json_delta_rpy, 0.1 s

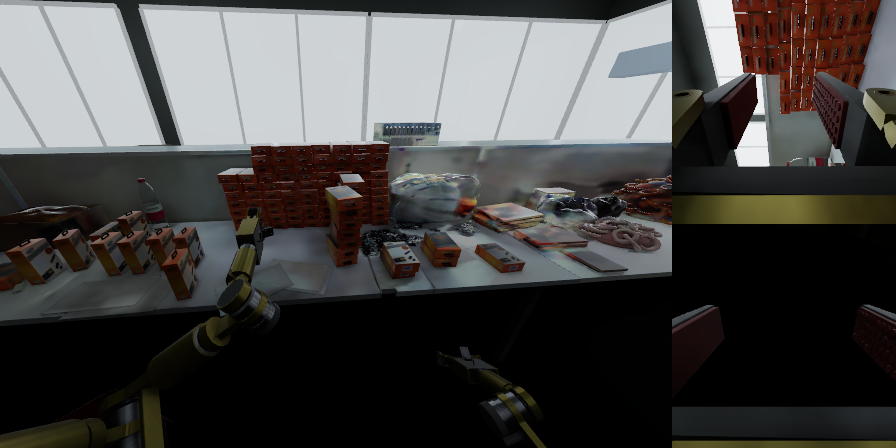R 560 -431 -223, 74 -2 -67, -2 -100 0, 83. L 680 257 305, 98 19 0, 0 0 -100, 40. Base. Head 0 26. Camera 52 1 593, 89 1 -45, 0 -100 -1

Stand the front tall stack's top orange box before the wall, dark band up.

{"left": {"grip": 0.47}, "base": {"forward": 0.7, "left": -5.0, "turn_left": -0.3}}
